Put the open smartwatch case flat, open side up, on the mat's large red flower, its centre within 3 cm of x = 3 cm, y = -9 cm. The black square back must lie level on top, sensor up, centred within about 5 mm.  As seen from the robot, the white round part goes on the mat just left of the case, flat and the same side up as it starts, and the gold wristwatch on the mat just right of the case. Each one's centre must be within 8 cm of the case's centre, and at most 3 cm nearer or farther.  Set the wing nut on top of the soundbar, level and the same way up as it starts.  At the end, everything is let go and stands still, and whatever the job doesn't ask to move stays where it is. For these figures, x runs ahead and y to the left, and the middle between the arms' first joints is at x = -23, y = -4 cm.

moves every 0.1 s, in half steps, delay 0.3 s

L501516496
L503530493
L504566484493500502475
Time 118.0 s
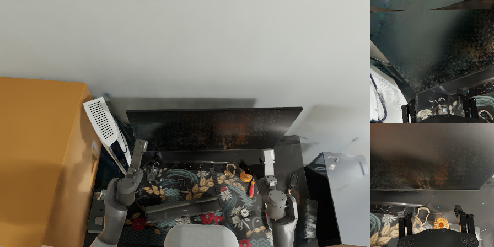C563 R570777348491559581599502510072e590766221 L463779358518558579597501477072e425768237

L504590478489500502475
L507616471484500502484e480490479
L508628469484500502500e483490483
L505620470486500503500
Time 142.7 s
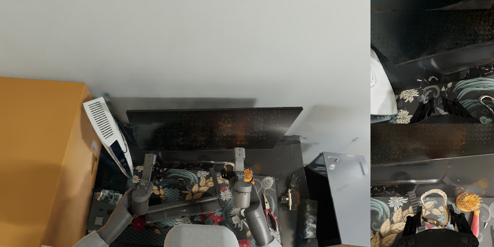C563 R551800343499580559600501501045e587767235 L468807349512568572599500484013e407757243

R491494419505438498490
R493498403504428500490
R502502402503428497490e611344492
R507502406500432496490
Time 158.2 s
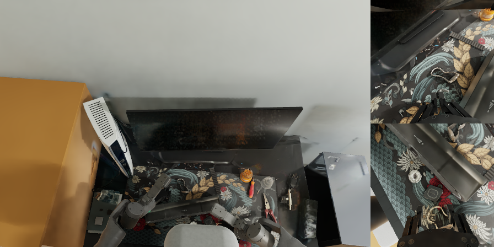C563 R535809290454585528553501585044e633726237 L486803326547568556577500436005e405754227

L514518458
L507526481500504500496
L500524500
L500518504
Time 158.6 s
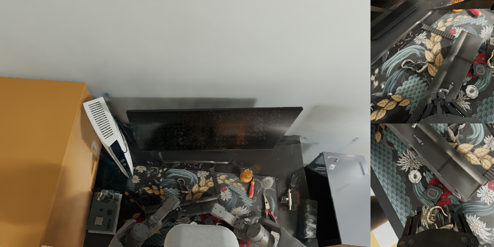C563 R535809290454585528553501585044e633726237 L495806305552568551570499429005e402748219

L500506506503500499514
L502496505503500499509
L500496504502500501506
L498498506
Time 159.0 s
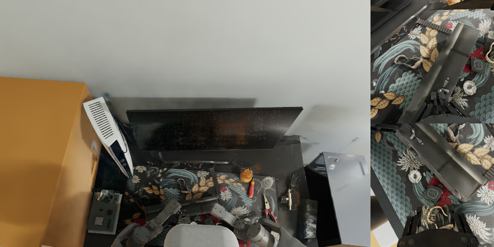C563 R535809290454585528553501585044e633726237 L495811303553569550569499428006e402748219

L498496506
L498496506
L499498504
L499498504
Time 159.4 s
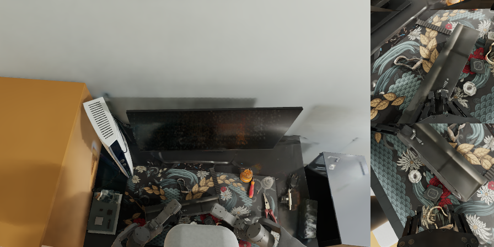C563 R535809290454585528553501585044e633726237 L495811303553568550569500428013e402748219

L501498503
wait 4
L499484504502500494500
L496468505505500493500
L479460522507500492500
L468458537508500490500
L463468539509500495500
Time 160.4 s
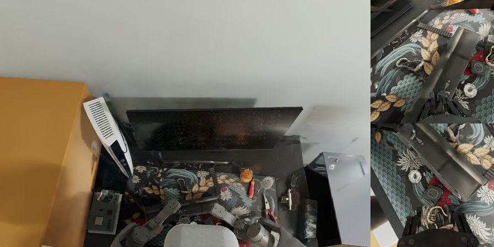C563 R535809290454585528553501585044e633726237 L495809304554566552569500428013e401747219

L471476531506500496500
L483490515
L491500505
hold
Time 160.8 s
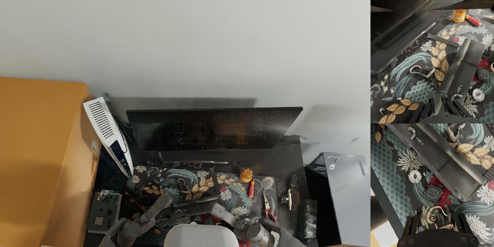C563 R535809290454585528553501585044e633726237 L490801311558560555569499428013e397742219

hold
hold
hold
hold
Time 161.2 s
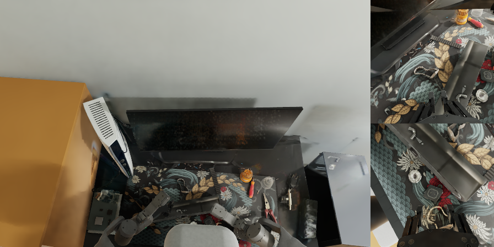C563 R535809290454585528553501585044e633726237 L489800312558559556569500428013e396741219

hold
hold
hold
hold
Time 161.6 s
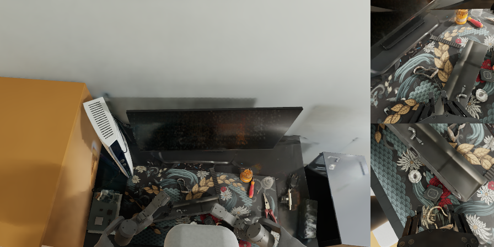C563 R535809290454585528553501585044e633726237 L489800312558560555569499428013e396741219

hold
hold
hold
hold
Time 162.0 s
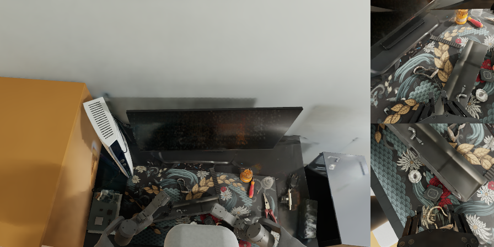C563 R535809290454585528553501585044e633726237 L489800312558560555569499428013e396741219

done
